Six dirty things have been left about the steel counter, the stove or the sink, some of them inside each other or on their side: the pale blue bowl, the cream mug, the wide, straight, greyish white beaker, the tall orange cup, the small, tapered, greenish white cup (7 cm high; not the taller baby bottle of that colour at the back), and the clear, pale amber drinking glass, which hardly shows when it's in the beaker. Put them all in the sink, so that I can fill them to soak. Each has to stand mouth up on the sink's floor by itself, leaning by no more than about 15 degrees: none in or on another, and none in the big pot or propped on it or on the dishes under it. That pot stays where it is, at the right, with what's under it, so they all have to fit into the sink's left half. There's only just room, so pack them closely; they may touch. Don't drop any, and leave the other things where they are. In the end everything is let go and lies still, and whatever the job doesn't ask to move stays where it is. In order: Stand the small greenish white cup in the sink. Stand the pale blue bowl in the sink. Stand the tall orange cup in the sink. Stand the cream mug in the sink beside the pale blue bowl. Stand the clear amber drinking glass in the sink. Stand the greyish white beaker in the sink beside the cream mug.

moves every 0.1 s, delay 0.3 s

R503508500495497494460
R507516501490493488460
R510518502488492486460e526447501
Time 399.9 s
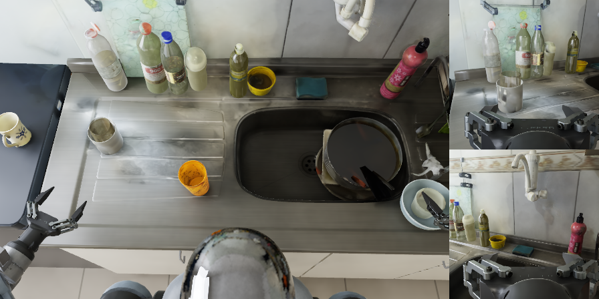C564 R612689325468525591594500533103e599709184 L389728334537526589592504461104e410734197

R512519501487493487460e523444502
R511523500486492487471
R511522501487492486484
R512521502488492486500
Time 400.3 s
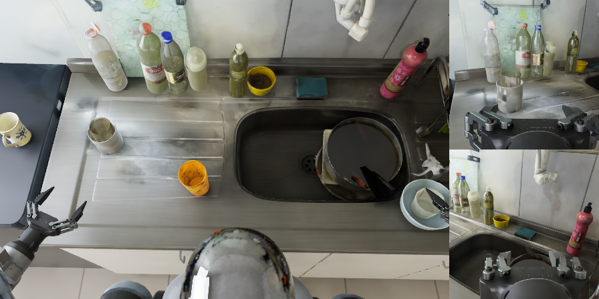C564 R614696325465545582589490544050e607695186 L389728334537526589592504461104e410734197

R511521502488492486500e517461516
R512523502488492486500e516462517
R513525501487492486500
R512525501487492487500
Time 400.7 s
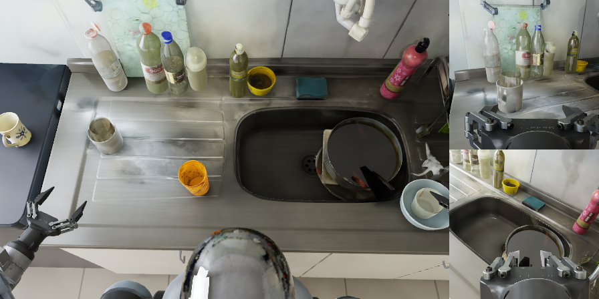C564 R618706325467565568580482557034e616681192 L389728334537526589592504461104e410734197

R512524502488492487500
R512525502488492486500
R511524502488492487500
R506515501493495493500e511505518
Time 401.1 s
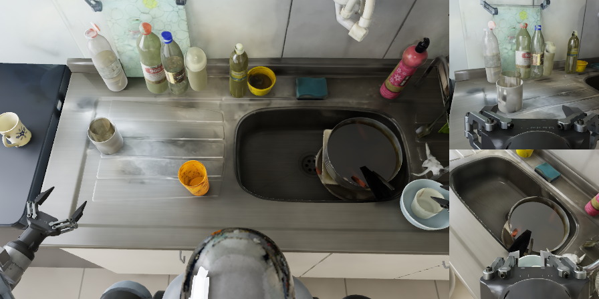C564 R623715325474581553571478568034e622671199 L389728334537526589592504461104e410734197

R506513501495496494500e509510515
R508513502495497493500
R504514502494496494500
R504512501495497495500
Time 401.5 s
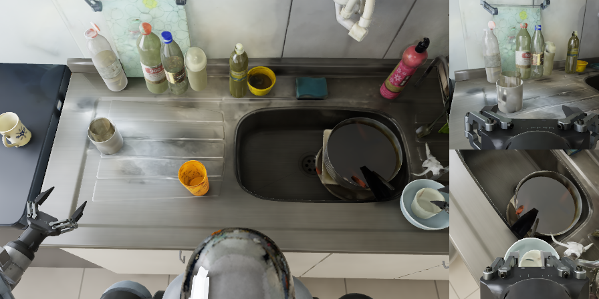C564 R627724325483591539560478577034e627669208 L389728334537526589592504461104e410734197

R504508501496498497500
R503506500497498498500e504508508
R504505501498499498500e503509506
R502504502499499498500
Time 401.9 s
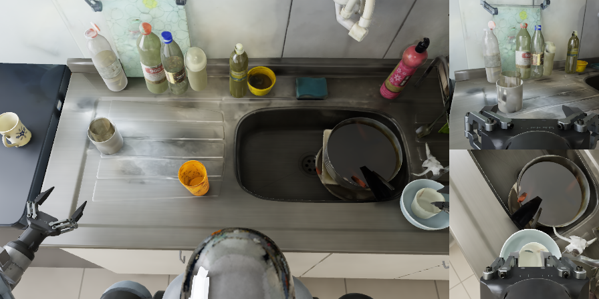C564 R629729325489594532555479581034e630670213 L389728334537526589592504461104e410734197

R503504501
R502505500499499499500
R503506500498499498500
R502505500
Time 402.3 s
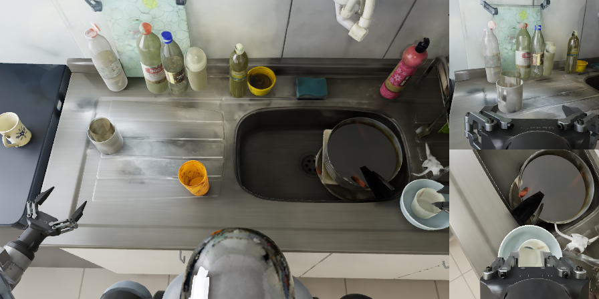C564 R631731326491595529553480582034e631671215 L389728334537526589592504461104e410734197

R501502500
Re501505501
hold
hold
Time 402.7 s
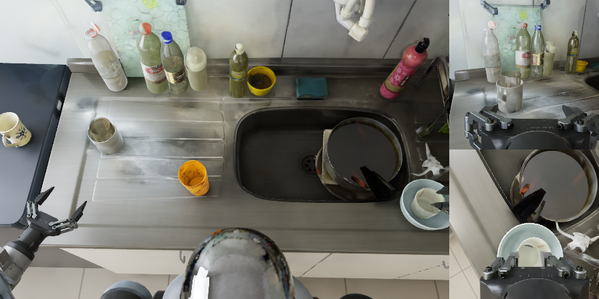C564 R631733326493596527552480583034e631671216 L389728334537526589592504461104e410734197

hold
hold
R500515498496500504500
R499530495492500508500
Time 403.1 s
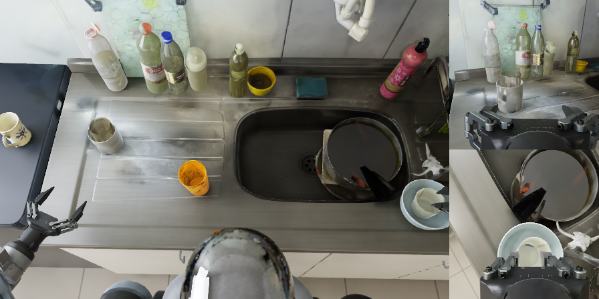C564 R631733325493596527552481583034e632672217 L389728334537526589592504461104e410734197

R501539493492500507500
R503538494495500504500
R502535495497500503500
R501526496e501508502
R502518497e500509500
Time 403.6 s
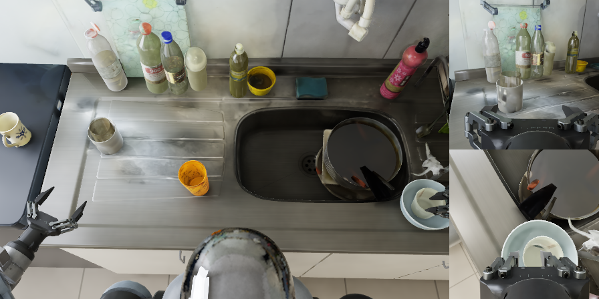C564 R631744324485597520553491585034e633672220 L389728334537526589592504461104e410734197

R500507500500500501465
R500502500500500500465
R500500501500500500477
hold
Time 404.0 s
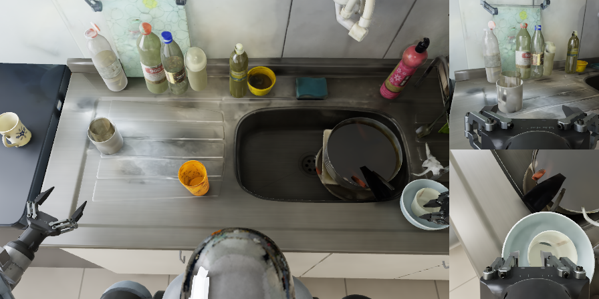C564 R632754322483597517553494585029e633674221 L389728334537526589592504461104e410734197

hold
hold
R500492500
R500484500
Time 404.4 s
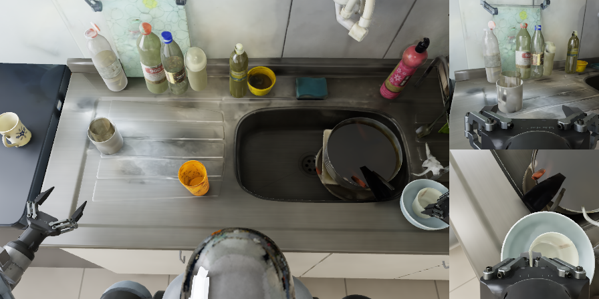C564 R632754323482597517553495585005e633674221 L389728334537526589592504461104e410734197

R501462502
R501445501
R501451504
R501468502
R501487498
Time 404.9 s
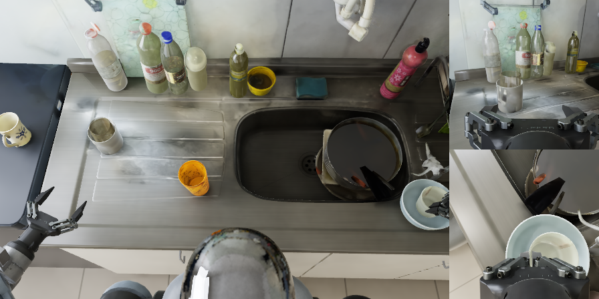C564 R631744322482597516553496585005e633674221 L389728334537526589592504461104e410734197

R503496498
R501501498
hold
hold
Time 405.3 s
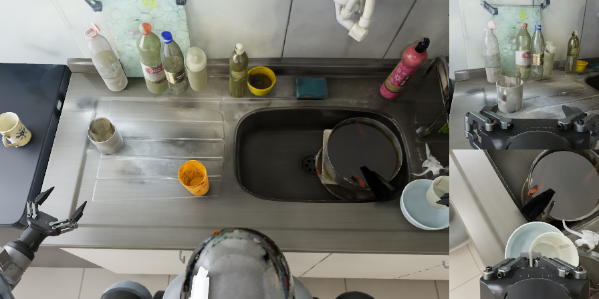C564 R632732323483597518553494585005e633668221 L389728334537526589592504461104e410734197

R488492499504496498496
R475484500508493497496
R466482505509491496496
R465485509509491495496e499515494
R464486510508491496496e501517498
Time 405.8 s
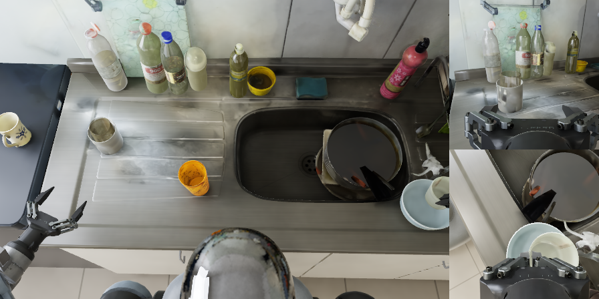C564 R629731323483597520551491586005e632668220 L389728334537526589592504461104e410734197

R463488513507491497496
R465491516506492496496
R466492518506493496496
R466494519505493497496
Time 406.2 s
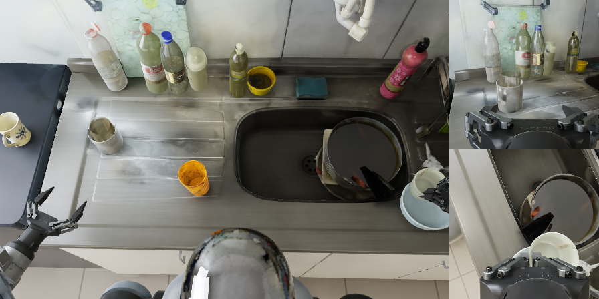C564 R616725326486595529540478589005e632672217 L389728334537526589592504461104e410734197

R467495520504493497496
R467496521503493497496
R468497521503493497496
R468500522502494498496
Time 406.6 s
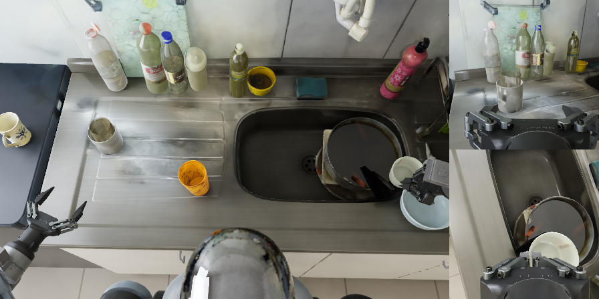C564 R604722333487593534531471591005e634673223 L389728334537526589592504461104e410734197

R469501522501494498496
R469503522500494498496
R470504522499494499496
R471505523499494499496
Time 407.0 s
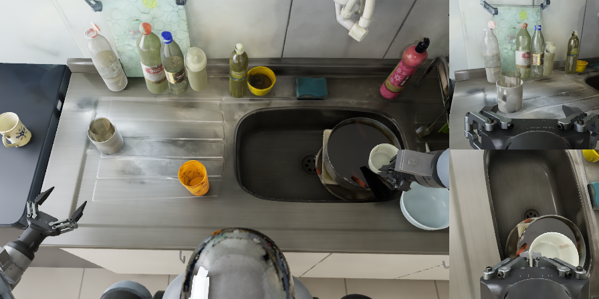C564 R591721342488592536522467592005e637675236 L389728334537526589592504461104e410734197

R473507523498495500496
R473510522497495500496e496496539
R474512523497495500496e495492538
R476511524497495500496
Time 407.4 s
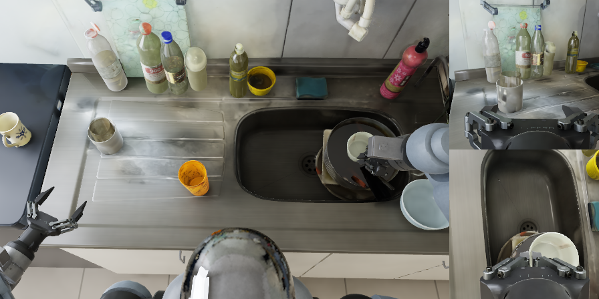C564 R580723351486593534514467594005e638677253 L389728334537526589592504461104e410734197

R476514523495495501496
R477517523495495502496
R480522520494496502496
R482526518492496503496e488491530
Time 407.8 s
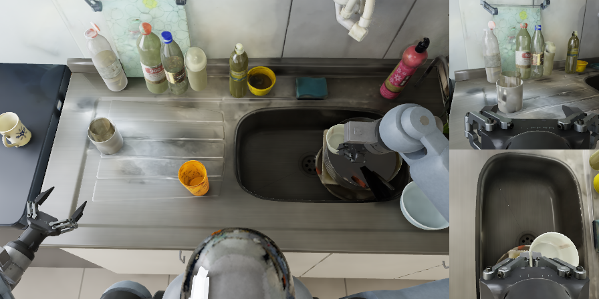C564 R569728360483595528507473596005e636676269 L389728334537526589592504461104e410734197

R483528518492495503496e487488530
R491529517493496502496
R492532512492497503496
R493536508491497503496
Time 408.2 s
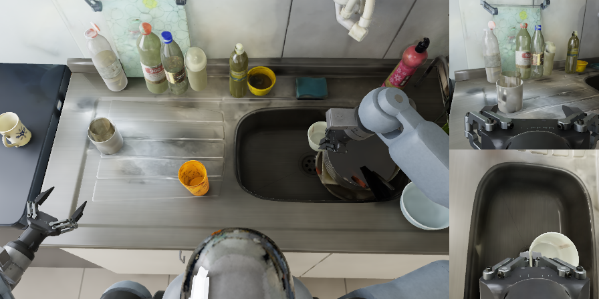C564 R560737367478596517500483598005e631676283 L389728334537526589592504461104e410734197

R497537505494498502496e492500514
R500537503497500501496e496498507
R502537501
R499536501
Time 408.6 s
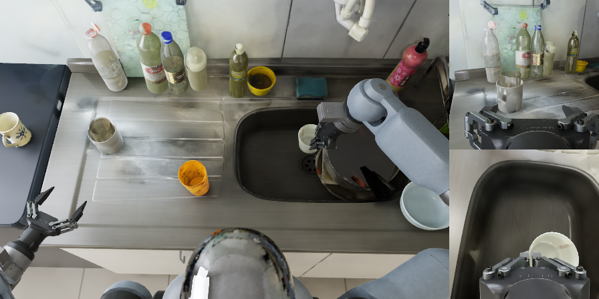C564 R556752371472596505495494600005e627677292 L389728334537526589592504461104e410734197

R500539498
R500538499
R500538499e495503507
R500536499e495500508
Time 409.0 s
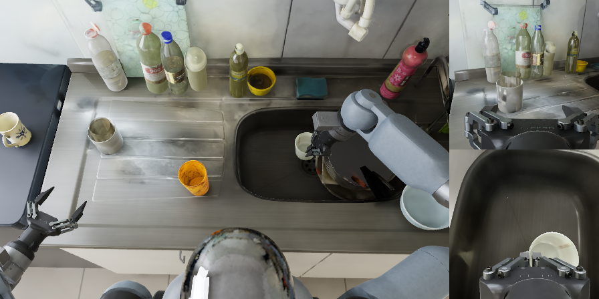C564 R556765372472596504495494600005e626678294 L389728334537526589592504461104e410734197

R501531500
R500521501
R500520499
R500517500
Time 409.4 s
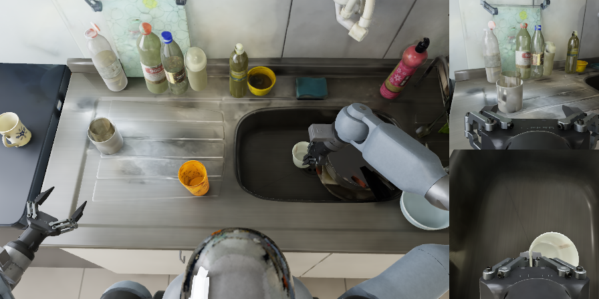C564 R556779372473596504495494600005e625681296 L389728334537526589592504461104e410734197

R500516499e496496507
R500513500e496493507
R501508501
R500506502
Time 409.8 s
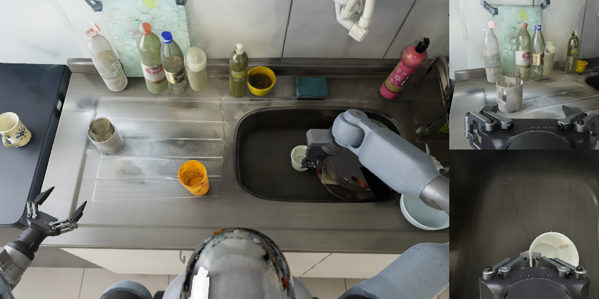C564 R556788371472596504496495600005e623683298 L389728334537526589592504461104e410734197

R499506501
R499507500
R499506500e496495505
R499506500e496493506
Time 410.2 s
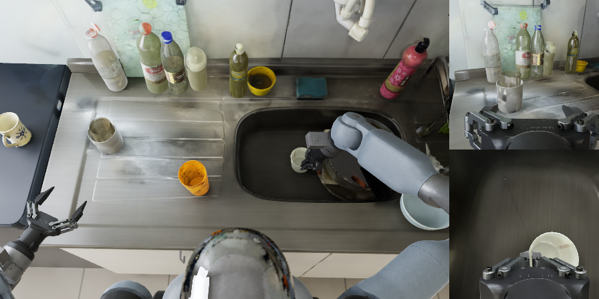C564 R557791372473596504495495600005e622681299 L389728334537526589592504461104e410734197

R501504501
R500501502
hold
hold
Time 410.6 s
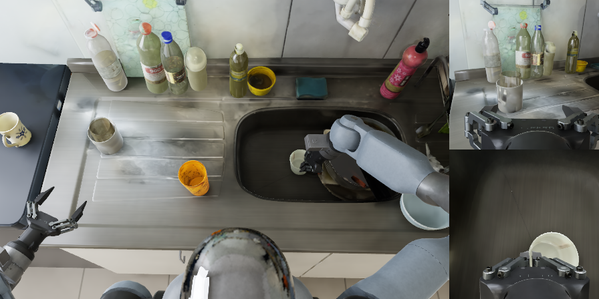C564 R556793371473596504495495600005e622681300 L389728334537526589592504461104e410734197

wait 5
R500500500499500501518
R500500500499500501518
R501500500500500500515
hold
hold
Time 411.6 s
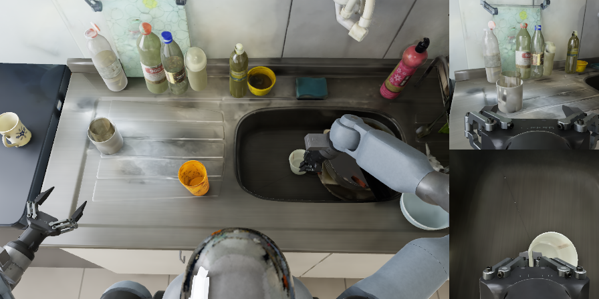C564 R556793372472596504495495600012e621680301 L389728334537526589592504461104e410734197

hold
hold
R500490500
R500480500
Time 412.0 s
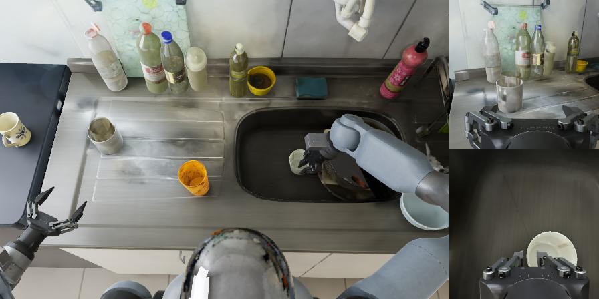C564 R556793372472596504495495600021e622680301 L389728334537526589592504461104e410734197

R499459501
R499444501
R498436503
R498437502
R498447501501499500512
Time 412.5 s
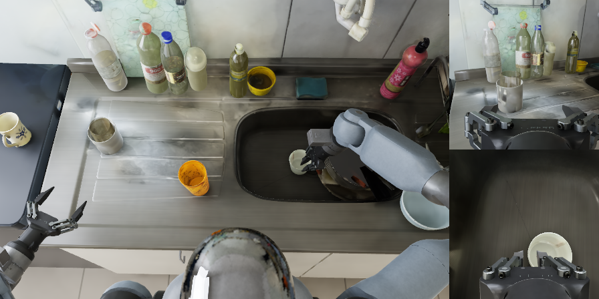C564 R557782371472596503495496600021e623676298 L389728334537526589592504461104e410734197

R498456501501499500512
R499462500500500500509
R499462501
R499476501e499486498
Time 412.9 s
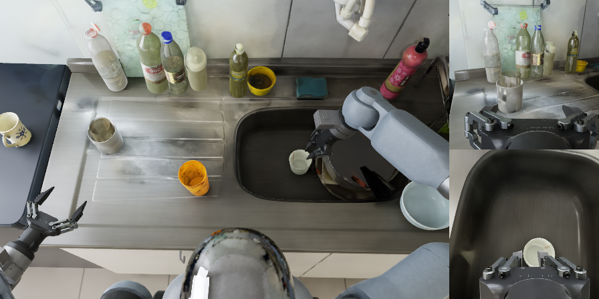C564 R557759371472596503495495600028e625668295 L389728334537526589592504461104e410734197

R500491501e499491499
R501501499
hold
hold
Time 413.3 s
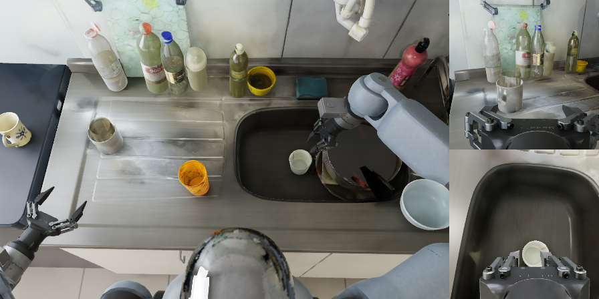C564 R556748372472596504495495600033e625663293 L389728334537526589592504461104e410734197

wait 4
R502500500500499500500e500499499
R507499498501496498500e501495497
R516497496502492496500e501489494
R524494493503488494500e502483490
R533492490503485493500e503479486
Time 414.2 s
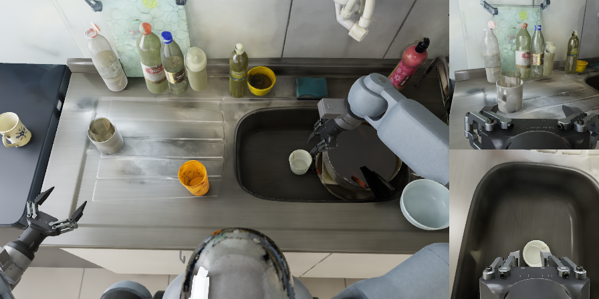C564 R557748371473596503493495600033e625662293 L389728334537526589592504461104e410734197

R540491486502482491500e503477482
R547490482502481490500e503476479
R551489478501480489500e504476475
R556488474499480489500e504477473
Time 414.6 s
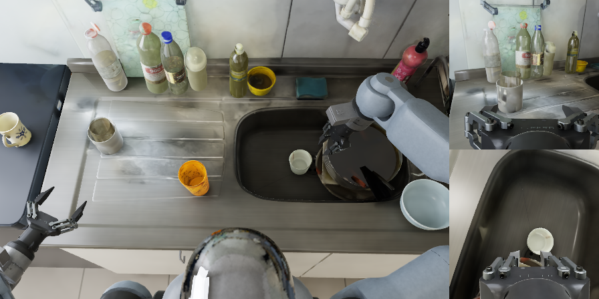C564 R567746368480598502473492596033e625655289 L389728334537526589592504461104e410734197

R558488471498480489500e503479472
R559488470497481489500e503482470
R556488468495482490500e503485471
R553489468495483491500e503488472
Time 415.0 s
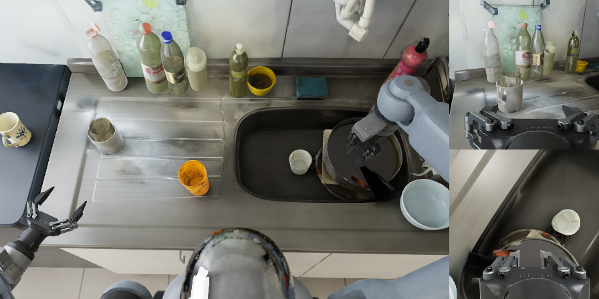C564 R592741356498600498441500581033e627645278 L389728334537526589592504461104e410734197

R549490470495485492500e503491473
R541492472495487494500e502493477
R533493477496490495500e502496481
R525495483496493496500e502498486
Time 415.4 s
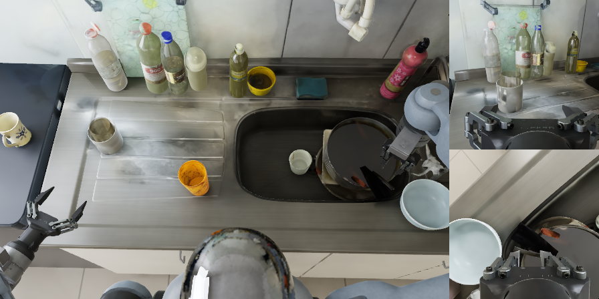C564 R612737345510599493425513565033e627640268 L389728334537526589592504461104e410734197

R514498490498496498500e501499493
R506500496e501500496
hold
hold
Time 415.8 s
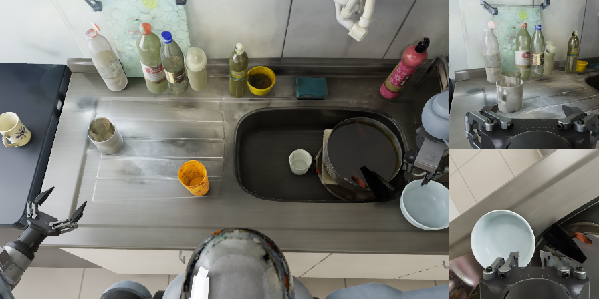C564 R624735336518598489418521553033e628638261 L389728334537526589592504461104e410734197

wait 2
R500515500
R500529500
R498539498e497498514
R498538499e494494516
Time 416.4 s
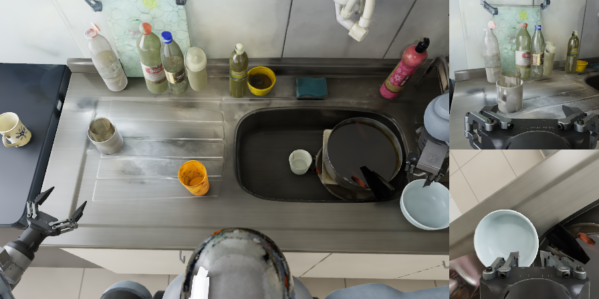C564 R625735336519598489418522553033e628638261 L389728334537526589592504461104e410734197

R501534497
R500527496
R499519498
R499509500500500500466e497497507
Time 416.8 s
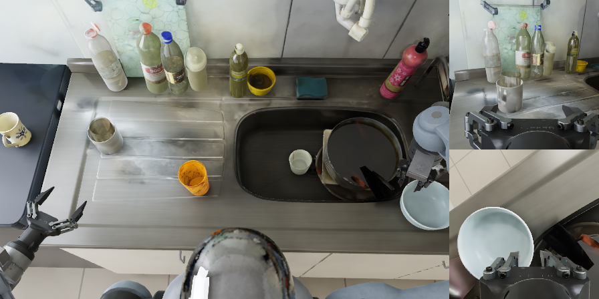C564 R625749336518598490418521553033e628639265 L389728334537526589592504461104e410734197

R499504500500500500466e496495505
R501500500499500499477
R500500501500500500493
R500500501500500500493
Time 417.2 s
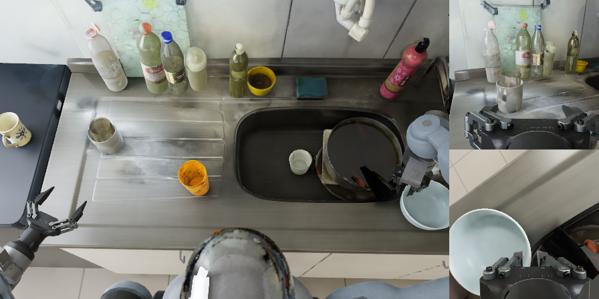C564 R625756335518598489418522552007e628640268 L389728334537526589592504461104e410734197

R500500501500500500493
R500492501
R500484501
R502469501
R502460501
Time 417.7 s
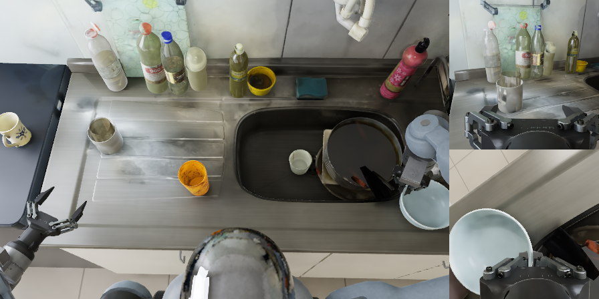C564 R624755335518598488418522552008e627639268 L389728334537526589592504461104e410734197

R503472503
R504490502e494489499
R504499500e495492501
R503498501
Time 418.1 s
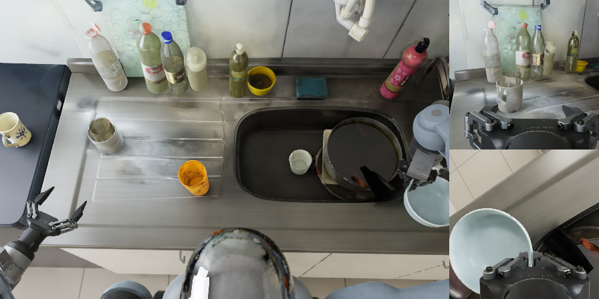C564 R623744336518598488417521552008e625634265 L389728334537526589592504461104e410734197

R502498501
R502498500
R501498500
hold
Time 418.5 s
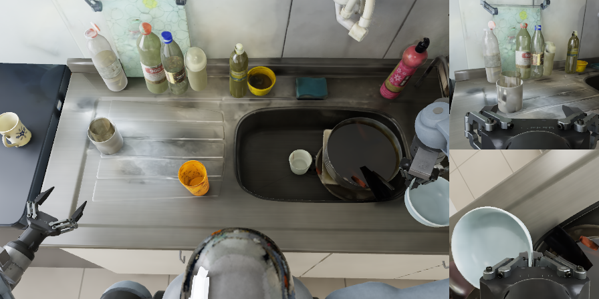C564 R624744335518598488418522552007e623631265 L389728334537526589592504461104e410734197

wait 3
R487493499502507498493
R474486498504515496493
R466484499505516495493
R466487500504515495493e471468511
R464490503503513497493e467468516
R466491506503512497493
R468494506503511498493
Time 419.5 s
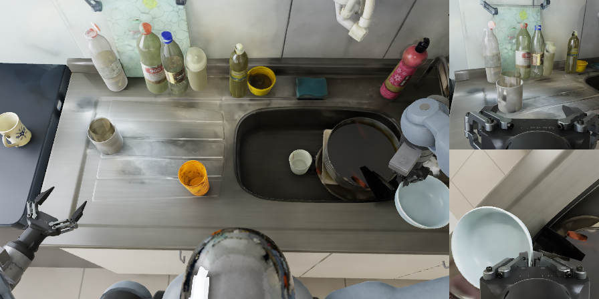C564 R614738336522597490432523569007e618624267 L389728334537526589592504461104e410734197

R468495509503511498493
R467496510502511498493e470484522
R466496512502510499493e467484523
R468496516502510499493
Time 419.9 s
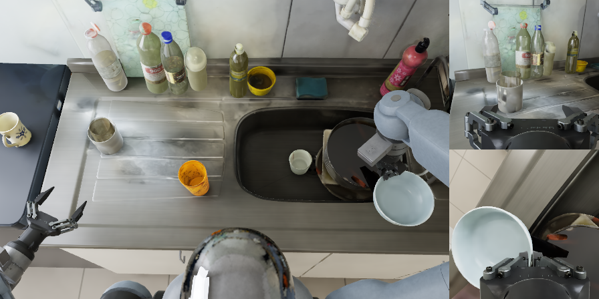C564 R599733340524597491449520583007e605614275 L389728334537526589592504461104e410734197

R469498517502510499493
R469499517502510499493
R468500517501510500493
R468500518501510501493
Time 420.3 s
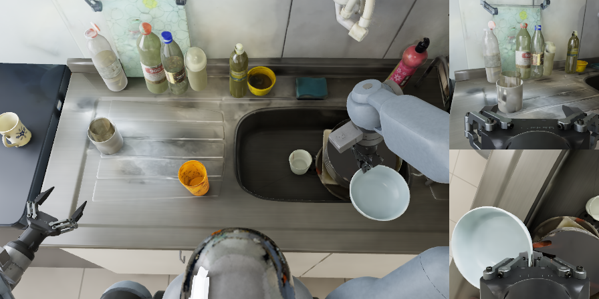C564 R587731345524596490461519590007e595610282 L389728334537526589592504461104e410734197

R469501519501509501493
R469502519501509501493e474501522
R468504520500509502493e475504523
R470504521501509502493
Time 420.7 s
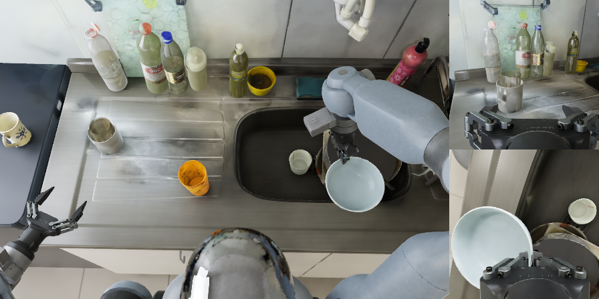C564 R574731352523597489474517595007e587609291 L389728334537526589592504461104e410734197

R471505521500510502493
R470506521499510502493
R470508522499509502493
R471510522499509503493
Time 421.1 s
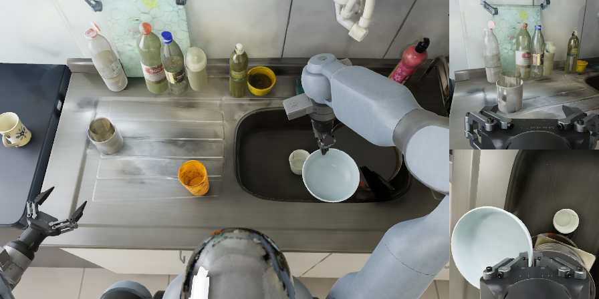C564 R561732359519597487487516598007e578611300 L389728334537526589592504461104e410734197

R471512521498510504493e490522526
R472513521498510504493e490524525
R472517521497511504493
R474521520496511505493
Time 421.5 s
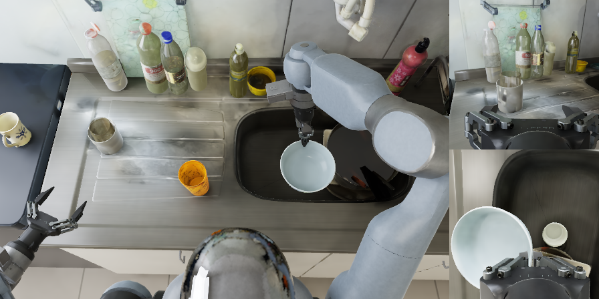C564 R547735369513597482501518598007e570618311 L389728334537526589592504461104e410734197

R476523519496511505493
R484529514496509504493
R489534509496507504493
R494538506496507503493
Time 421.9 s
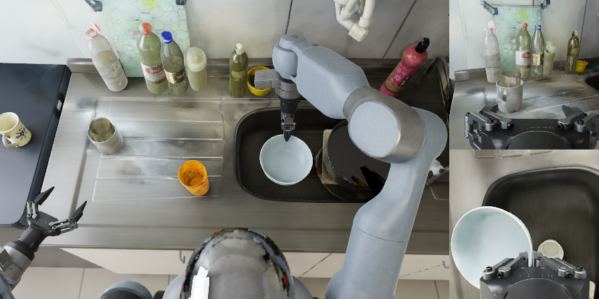C564 R537743376504597475514524596007e566629320 L389728334537526589592504461104e410734197

R496538504498505502493
R498538502
R500538499
R500538499
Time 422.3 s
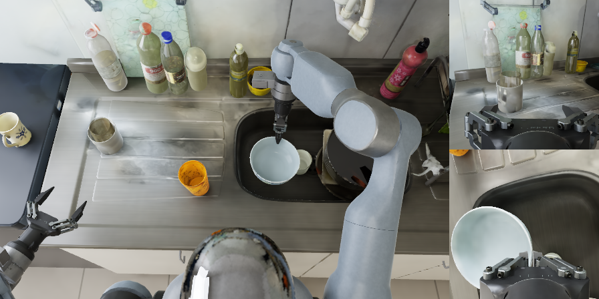C564 R533754379499596472521528594007e564639327 L389728334537526589592504461104e410734197

R499538499
R499538499
R499536499
R499531499
